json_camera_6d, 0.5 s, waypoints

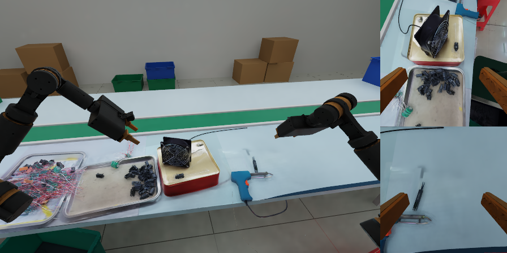R 396 37 747, -7 37 93, 99 -7 11, 72. L -189 27 619, 60 54 59, 30 53 -79, 72. Base. Camera 628, 0 -83 -55
{"right": {"position": [0.396, 0.037, 0.747], "rotation": [-0.106, -0.927, 0.361, 0.992, -0.072, 0.108], "gripper": 0.072}, "left": {"position": [-0.189, 0.027, 0.619], "rotation": [0.743, -0.653, -0.149, 0.304, 0.527, -0.793], "gripper": 0.072}, "base": [0.000, 0.000, 0.000]}

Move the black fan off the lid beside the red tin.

{"right": {"position": [0.396, 0.037, 0.747], "rotation": [-0.106, -0.927, 0.360, 0.992, -0.071, 0.108], "gripper": 0.072}, "left": {"position": [-0.189, 0.027, 0.619], "rotation": [0.743, -0.653, -0.151, 0.304, 0.529, -0.793], "gripper": 0.072}, "base": [0.024, 0.005, -0.012]}
